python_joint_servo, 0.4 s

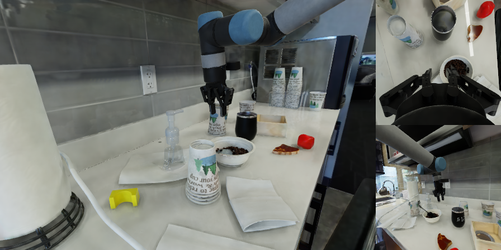R joints -183 -84 107 -114 -98 -275, 515 73 157, 1 -14 -99, -100 -3 -1, 40. Camera 74 542 316, 76 -57 -31, -61 -79 -4
arm.servo_j([-3.191, -1.466, 1.864, -1.990, -1.714, -4.794])
arm.gripper.move(0.040)

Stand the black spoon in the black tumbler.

arm.servo_j([-2.944, -1.574, 2.027, -2.042, -1.766, -4.779])
